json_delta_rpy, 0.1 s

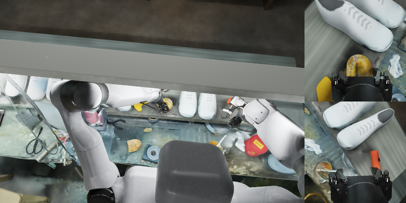R 386 -304 333, 28 -1 -96, 82 -51 25, 76. L 455 17 227, 18 -29 -94, -86 -51 0, 70. Camera -17 56 1360, 39 2 -92, 10 -99 2

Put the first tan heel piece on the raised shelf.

{"left": {"position": {"x": 1.9, "y": -0.2, "z": -1.8}, "grip": 0.64}}
